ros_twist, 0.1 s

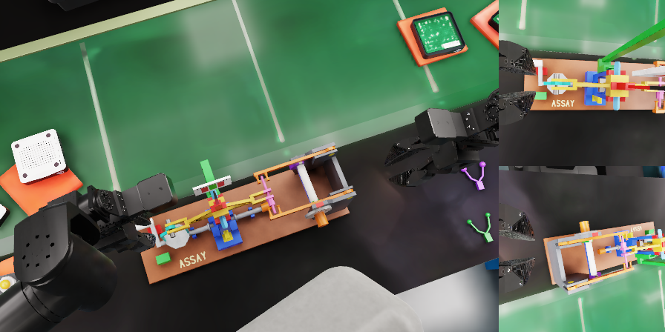R 328 -301 207, 9 49 -87, 98 -17 0, 23. L 372 159 182, 0 -26 -97, -100 -2 0, 21. Camera 153 38 1142, 28 -9 -96, -32 -95 0

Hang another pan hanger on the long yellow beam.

right_twist: {linear: {x: 0.072, y: -0.117, z: -0.034}, angular: {x: -0.18, y: 0.01, z: -0.08}}
right_gripper: {position: 0.024}
left_twist: {linear: {x: 0.000, y: 0.000, z: 0.000}, angular: {x: 0.00, y: 0.00, z: 0.00}}
left_gripper: {position: 0.022}
